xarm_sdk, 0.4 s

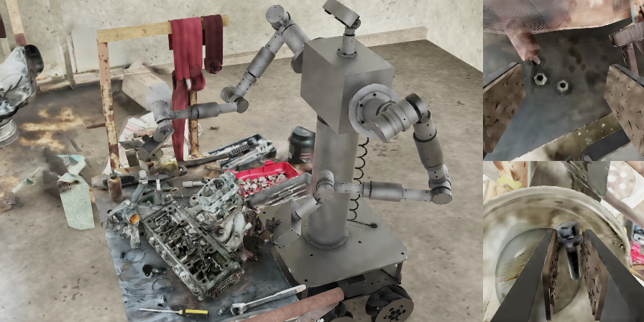R 577 -399 91, 12 -64 -76, -83 -49 28, 16. L 331 221 54, 58 -27 -77, -42 -91 0, 57. Camera 869 1469 1317, -29 -77 -56, -94 35 0
right.set_servo_cartesian([577.4, -398.5, 91.5, 160.0, -35.9, -47.5])
right.set_gripper_position(172)
left.set_servo_cartesian([330.6, 220.8, 53.7, 179.7, -39.9, -24.7])
left.set_gripper_position(622)

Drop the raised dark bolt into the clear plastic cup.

right.set_servo_cartesian([575.4, -392.4, 102.7, 160.0, -35.8, -47.6])
right.set_gripper_position(302)
left.set_servo_cartesian([335.9, 219.8, 44.0, 179.7, -40.2, -21.1])
left.set_gripper_position(257)
